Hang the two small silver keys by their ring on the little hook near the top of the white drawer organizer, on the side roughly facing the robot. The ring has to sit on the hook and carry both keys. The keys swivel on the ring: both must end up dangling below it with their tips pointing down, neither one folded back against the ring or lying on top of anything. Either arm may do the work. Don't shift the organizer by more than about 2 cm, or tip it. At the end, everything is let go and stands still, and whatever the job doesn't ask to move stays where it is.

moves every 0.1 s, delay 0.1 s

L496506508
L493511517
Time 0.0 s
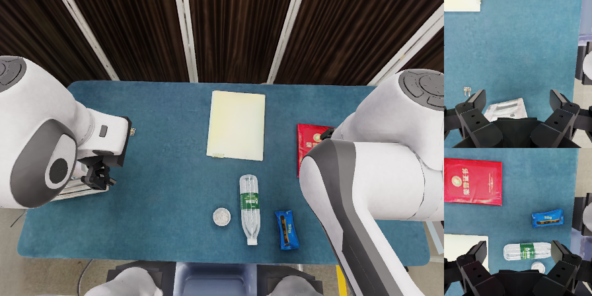C569 R565638285502600498497498400085e559552168 L441637290501600500494500400085e435553172

L488520528500501500491
L483528536499502500491
L480532540498503500491
L478534543497503501493
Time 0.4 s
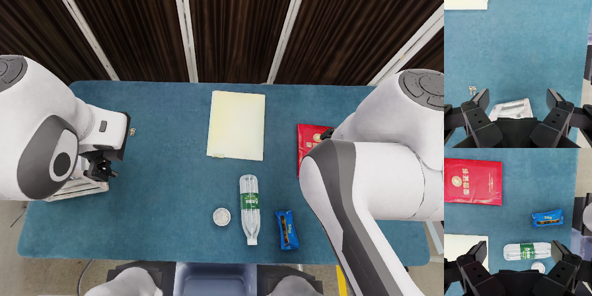C569 R565638285502600498497498400085e559552168 L440641296502600503494503400076e435551177

L478534544497503501494
L479533543497503502494
L479534543498503505494
L479534543498503507494
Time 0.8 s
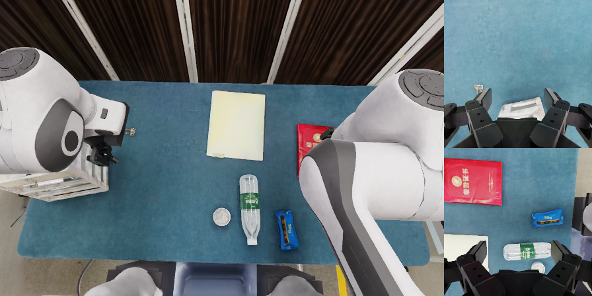C569 R565638285502600498497498400085e559552168 L434649306502600502493502400070e435546192

L480534541499503509494
L481535541499503510493
L481536541499502511494
L483536539499501510494
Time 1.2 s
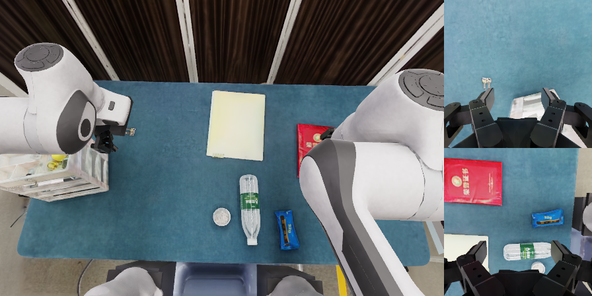C569 R565638285502600498497498400085e559552168 L429658317494600502490501401060e436544208

L484538539499500510494
L484540539500500511494
L484540538500500511494
L486542537500500510493
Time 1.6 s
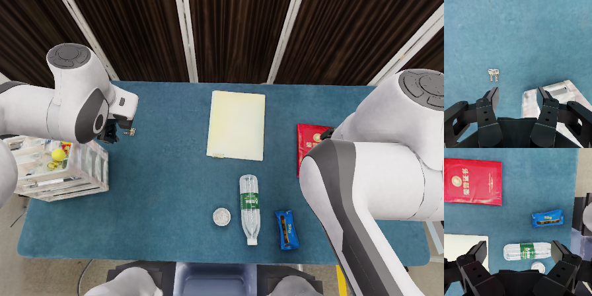C569 R565638285502600498497498400085e559552168 L424667326484599502488500401052e436546223

L487543536501500510494
L487543535501501510494
L487546533501501510500
L488547530501500510500
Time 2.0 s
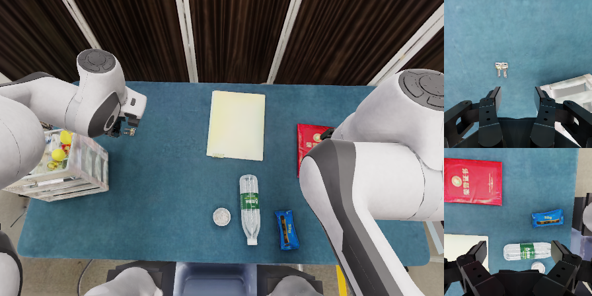C569 R565638285502600498497498400085e559552168 L421678335474597503486500401045e435549237

L488546528501500509500
L492536522501500507500
L495532518501500506500
L496527514502500506500
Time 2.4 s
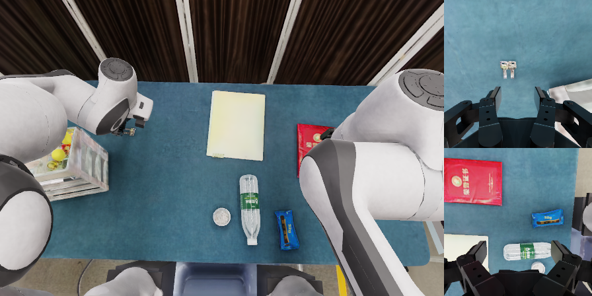C569 R565638285502600498497498400085e559552168 L418690341467594504486499401045e435555249

L497524511502500506500
L498522509502500505500
L498520508501500504500
L498518508501500504500
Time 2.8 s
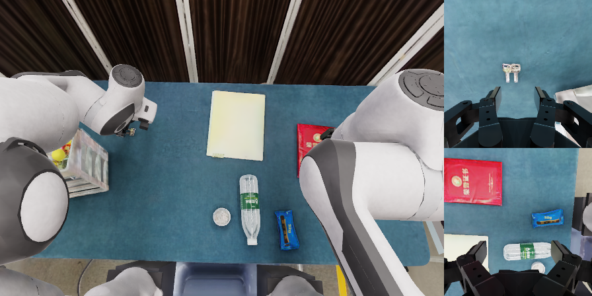C569 R565638285502600498497498400085e559552168 L417695342463593505485499401045e436558254

L498517508502500504500
L498516508502500503500
L498516508502500503500
L498515507501500503500
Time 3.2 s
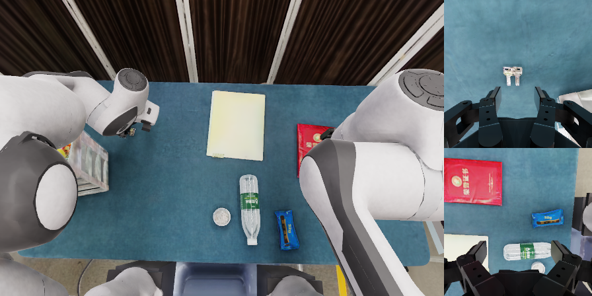C569 R565638285502600498497498400085e559552168 L417698343461592505485499401045e437560256

L498512507501500503500
L499509506
L499507506
L499506505
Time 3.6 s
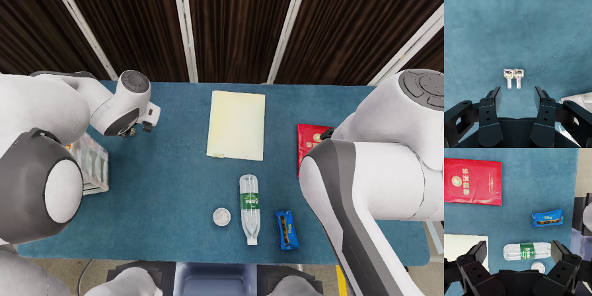C569 R565638285502600498497498400085e559552168 L417701344460591505485499401045e437561258

L498505504
L498506504
L499506504
L500505503
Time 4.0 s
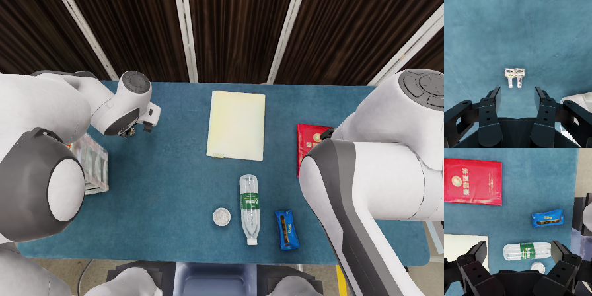C569 R565638285502600498497498400085e559552168 L416701344458591506485499401045e438562259

L501503502
hold
hold
L499498500
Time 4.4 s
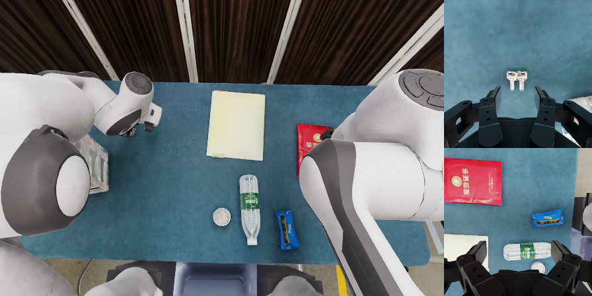C569 R565638285502600498497498400085e559552168 L416702345458591506485499401045e438563260

L499498499
L500498499
L500498499
L500498499
L500498499
L500498499
L500498499
L499503499
L498508500
L498508500
L498512500
L498514500
L499516500
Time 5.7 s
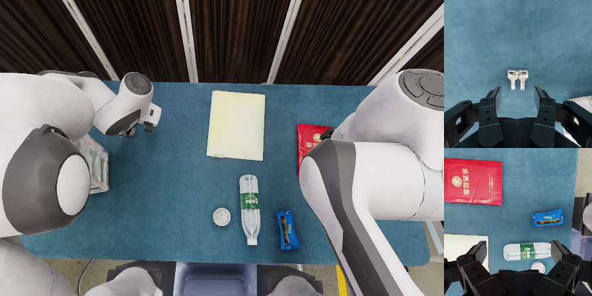C569 R565638285502600498497498400085e559552168 L416703345458591506485500401045e438563261

L499517500
L499516501
L499514502
L499512503
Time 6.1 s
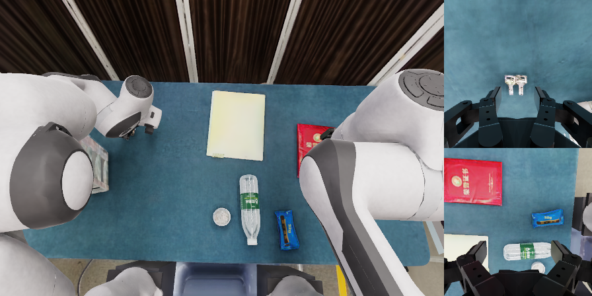C569 R565638285502600498497498400085e559552168 L416706345458591506485500401045e438564262

L499511503
L499510504
L499508503
L499507504
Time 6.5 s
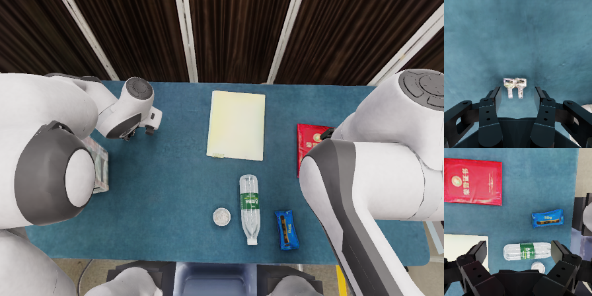C569 R565638285502600498497498400085e559552168 L416707344458591506485499401045e438565263

L499506503
L499506504
L499506503
L500506503
L500505502
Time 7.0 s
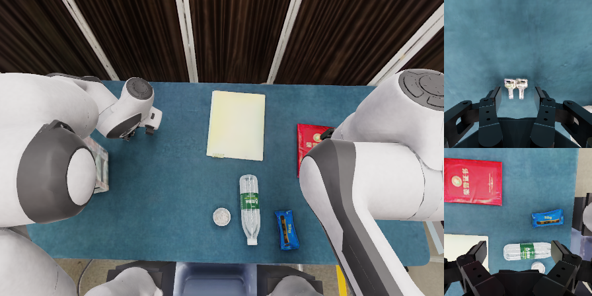C569 R565638285502600498497498400085e559552168 L416708345458591506485500401045e438566264

L500503501
hold
hold
L500498500
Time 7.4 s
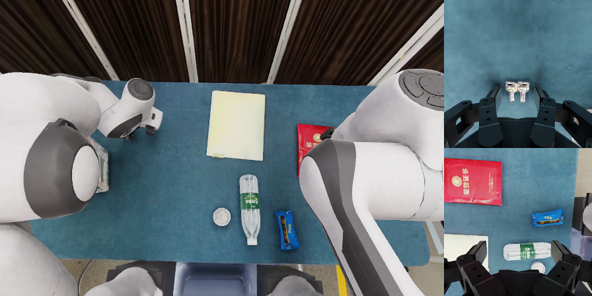C569 R565638285502600498497498400085e559552168 L415710345458591506485499401045e438567265

L500498500
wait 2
L500499499
L500499499
L500499499
L500499499
L500499499500500500460
L500499499500500500460
L500499499500500500460
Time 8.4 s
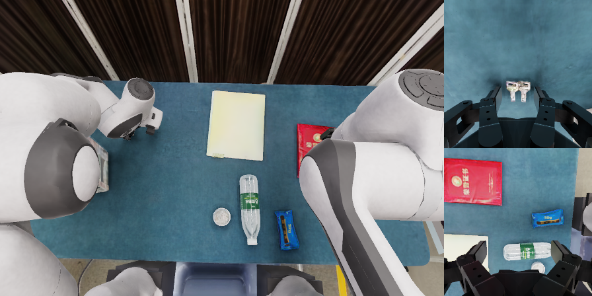C569 R565638285502600498497498400085e559552168 L416709346458591506485500401037e438567265

L500500497500500500471
L500500497500500500472
L500500497500500500472
L501500497500500500472
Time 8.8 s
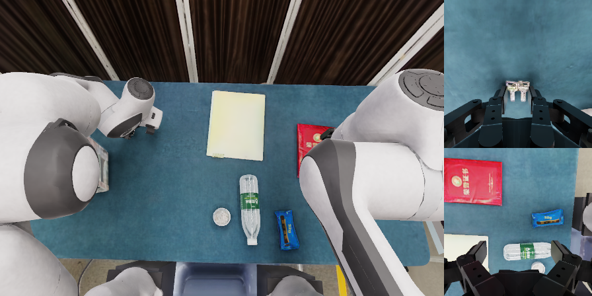C569 R565638285502600498497498400085e559552168 L415709346458591506485500401028e438567265

L501500497
L501500497
L501500497
L501500497
L500496497
L499493498
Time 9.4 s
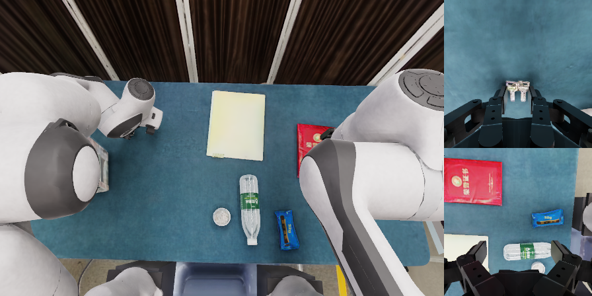C569 R565638285502600498497498400085e559552168 L415709346458590507485500401028e438567265

L495486499499500498490
L491480502499500496490
L487475504499500495490
L485472503499500494490
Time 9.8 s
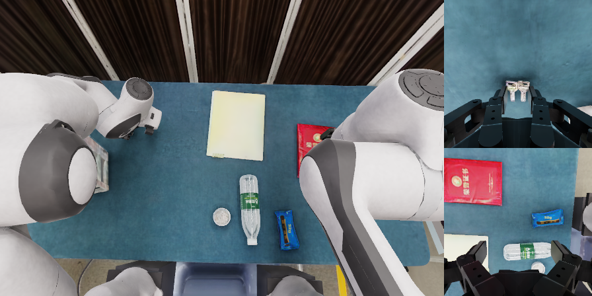C569 R565638285502600498497498400085e559552168 L414707345458591507485500401028e438565263

L489478502498501495490
L495485500498501496490
L501492500498501496490
L504496500498501497490
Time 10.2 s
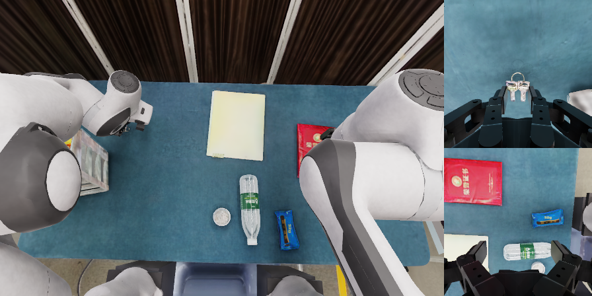C569 R565638285502600498497498400085e559552168 L410702346461592507486501401028e435563260

L504497501498501497490
L502496501498501497490
L500496502
L498496502
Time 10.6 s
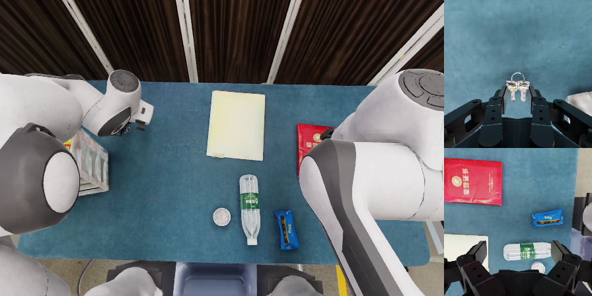C569 R565638285502600498497498400085e559552168 L412702345463593506486501401028e435562260

L498496502
L499498501
hold
hold
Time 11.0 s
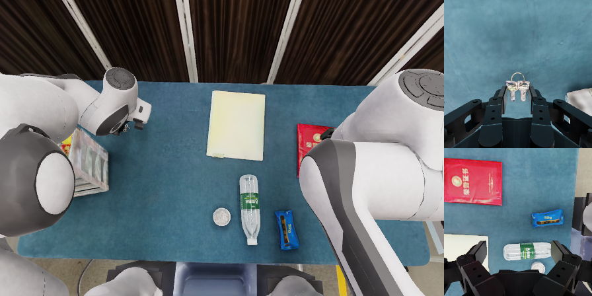C569 R565638285502600498497498400085e559552168 L411701346464593506485500401028e434562259

L500501502
L500501502
L500501502
L500502501
L500502501
L500502501
L500502501
L505494499500496501490
L510485498500492501490
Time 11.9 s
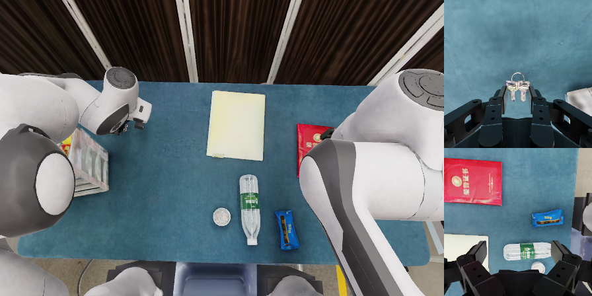C569 R565638285502600498497498400085e559552168 L411700346463593505485500401028e434562259

L520470491500484501490
L528456484501478501490
L532448472502474501490
L532446463502472501490
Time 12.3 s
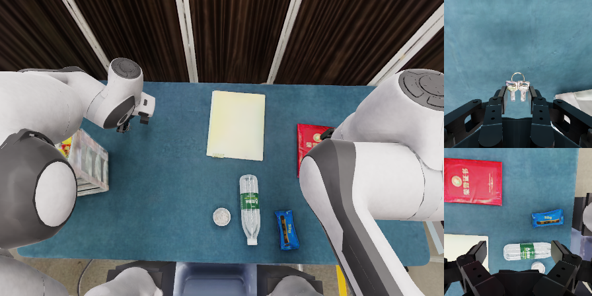C569 R565638285502600498497498400085e559552168 L416694344463593498500497400028e436559256

L528450453503471500490
L525456445503471500490
L519465443504473498490
L516470444504474496490
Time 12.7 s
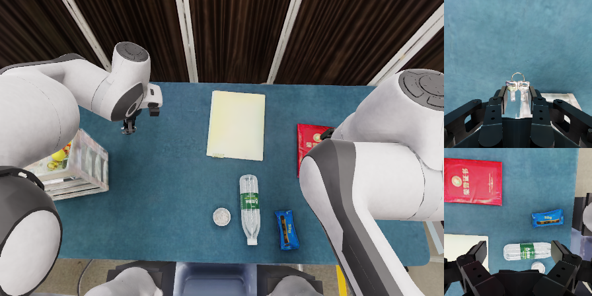C569 R565638285502600498497498400085e559552168 L426680333465593488527498404028e439553244

L511478453505479495490
L508480454506480495490
L507480452506479495490
L505483457506481496490
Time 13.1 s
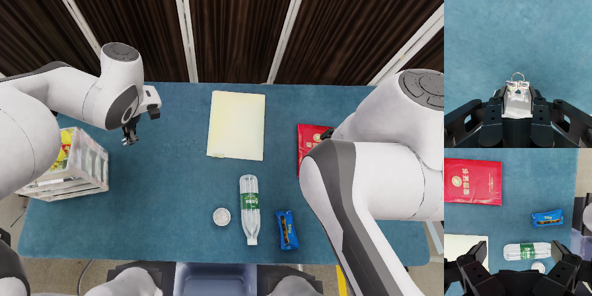C569 R565638285502600498497498400085e559552168 L431674321474595484546498411028e438548232

L503482454506481495490
L502481452507479495490
L500483456507481496490
L498483453508480496490
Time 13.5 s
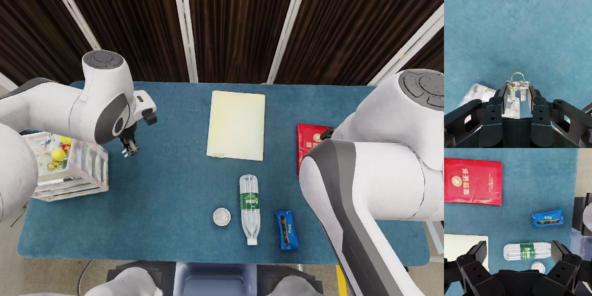C569 R565638285502600498497498400085e559552168 L434669310482597483560497420028e437545220

L497483450509479496490
L496486454508481496490
L493486452508480496490
L492485450509479496490
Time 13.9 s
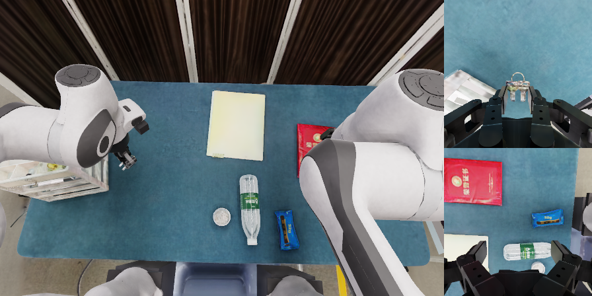C569 R565638285502600498497498400085e559552168 L434665299490598486573497432028e435545204

L491488455509480497490
L488488454510479497490
L485488452510478497490
L485490457509480498490
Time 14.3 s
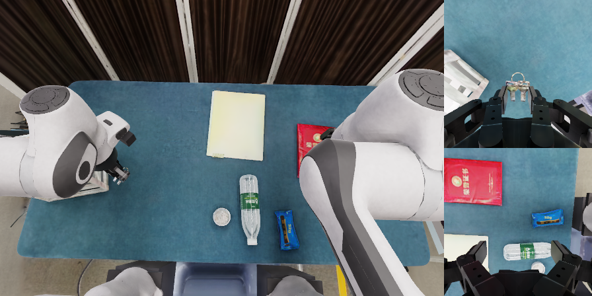C569 R565638285502600498497498400085e559552168 L432662288496599490584498445028e434548186

L480491458510480498490
L476491458511478498490
L477494464510480499490
L471495466511479499490
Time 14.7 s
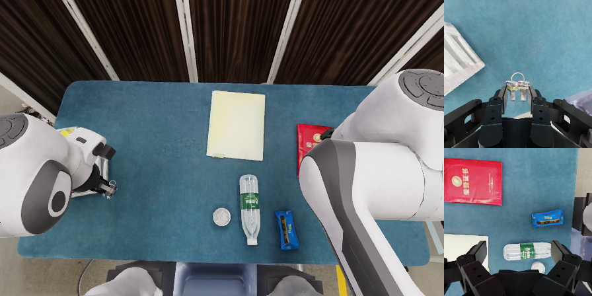C569 R565638285502600498497498400085e559552168 L426658277501600496592498461028e436556167

L467496468512478499490
L468497473511480500490
L463498477511480501490e410595429
L465499483513479500490e409604432
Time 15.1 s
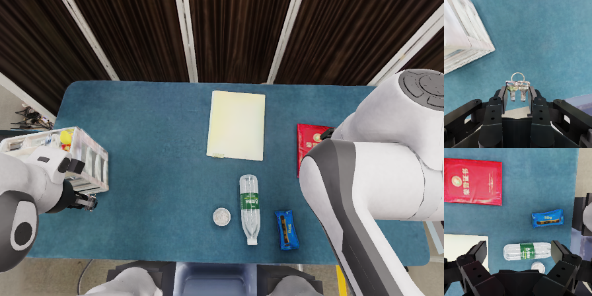C569 R565638285502600498497498400085e559552168 L415656268502600502598499479028e437568152

L478500491513482499490e429596445
L477499498515482499490
L472496500514482501490
L465497499512481504490
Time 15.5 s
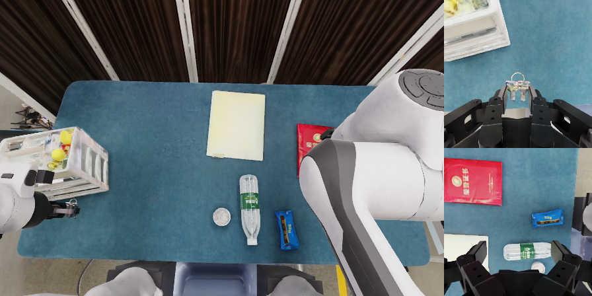C569 R565638285502600498497498400085e559552168 L406656265504599511600496495028e418587139

L464500499509483505490
L468502502508486505490
L474502505507489504490
L480503507507492504490e501509496
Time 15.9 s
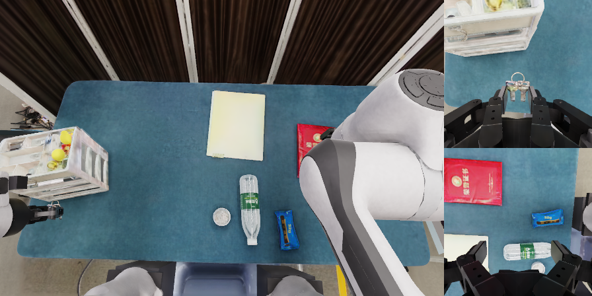C569 R565638285502600498497498400085e559552168 L397655263501598518600497508028e424592135

L482502507506493504490e497509497
L484501507505493504490
L485499507505493503490
L485498508505494504490
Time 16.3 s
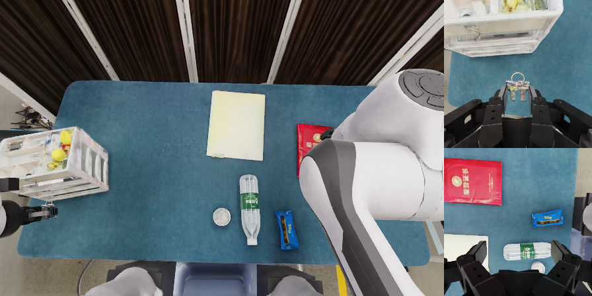C569 R565638285502600498497498400085e559552168 L393656263500598521599497512028e425593134

L484499508505494504490
L486499507505494504490e495509497
L489500506504495503490e495509497
L492500506504495503490
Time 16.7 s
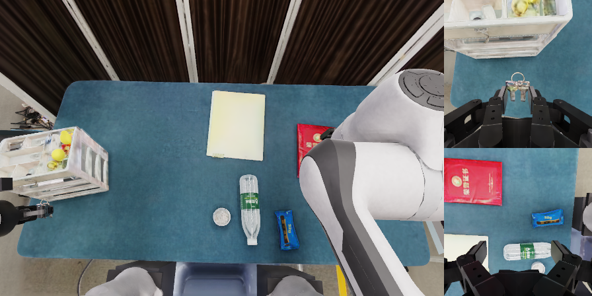C569 R565638285502600498497498400085e559552168 L390656264499597523599498514028e424594134

L494499506504496503490
L495498507503496504490
L495498507503497504490
L498498506503498503490
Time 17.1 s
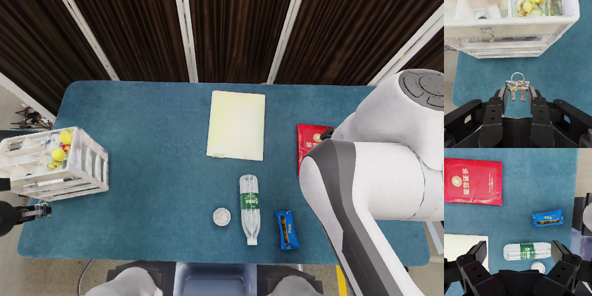C569 R565638285502600498497498400085e559552168 L388656264497597523599499516028e424594134

L501499505503499501490
L503500503
L503500501
L502500500
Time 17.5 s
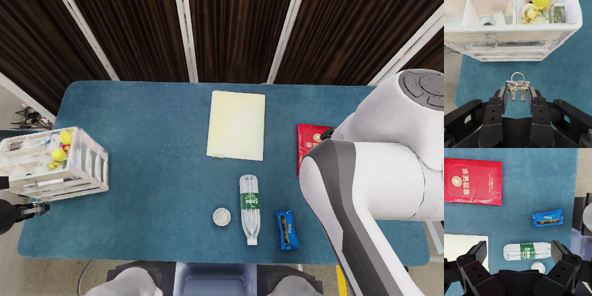C569 R565638285502600498497498400085e559552168 L388655265496597525598500518028e423595134

hold
hold
L499501498
L499501498
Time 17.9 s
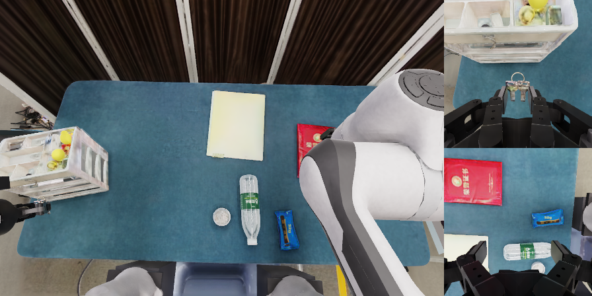C569 R565638285502600498497498400085e559552168 L389655266496596527598499518028e423596133

L499501498
L499501498
L499501498
L499501498
L499501498
L493503502
L488504505
L483505508
L479504512
L477504516
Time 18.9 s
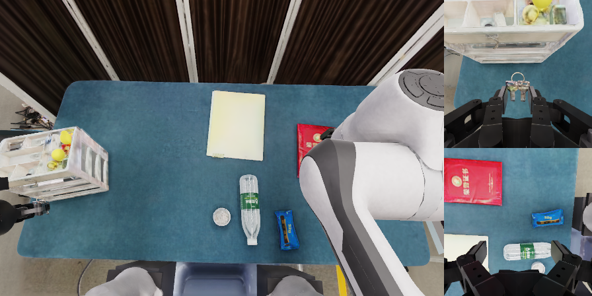C569 R565638285502600498497498400085e559552168 L387656266496596527598499518028e422596134

L476505518
L480505515497501501490e471472521
L481505515496500501490e472473521
L483504514497500501490
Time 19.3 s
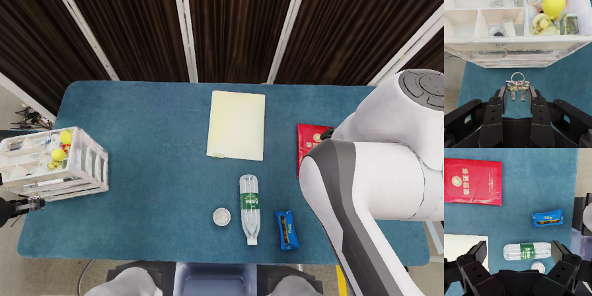C569 R565638285502600498497498400085e559552168 L382657269496596528598499518028e417593136

L483503514
L485503512
L486503511
L487504511
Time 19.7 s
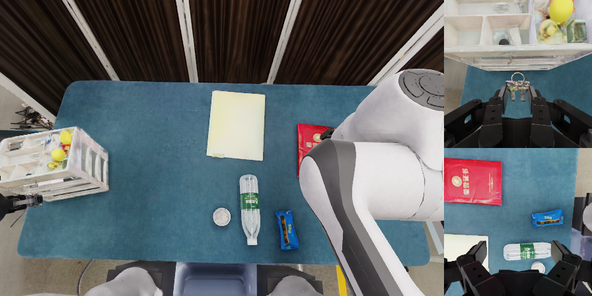C569 R565638285502600498497498400085e559552168 L380658271496596527598499517028e412591138

L488504513
L489503511
L489503511e483484516
L489503511e484485515
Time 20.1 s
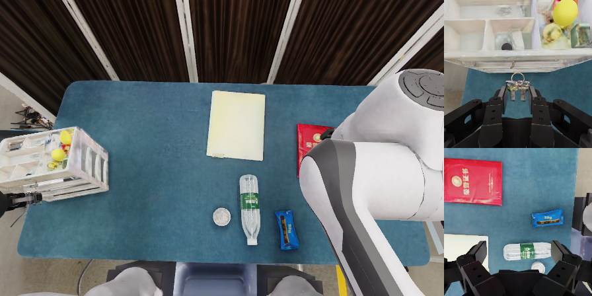C569 R565638285502600498497498400085e559552168 L379659273496596527598499517028e410590140

L490502510
L492501508
L492501507
L492501505
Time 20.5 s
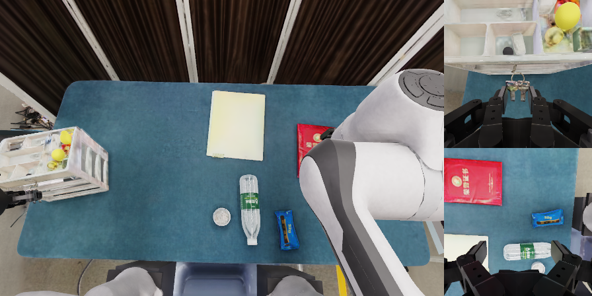C569 R565638285502600498497498400085e559552168 L378659274497596527598499517028e408590141

L493501505
L495501504
L497501502
hold
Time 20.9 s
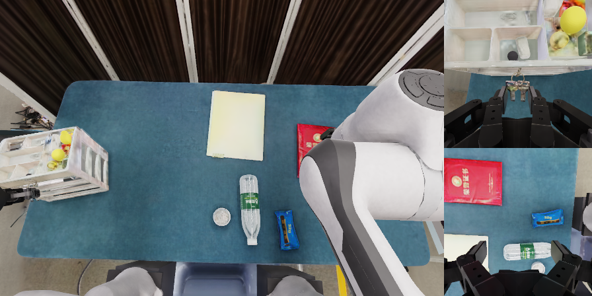C569 R565638285502600498497498400085e559552168 L376659275495597526598500518028e407587143

hold
L502499499
L502499499
L502499499
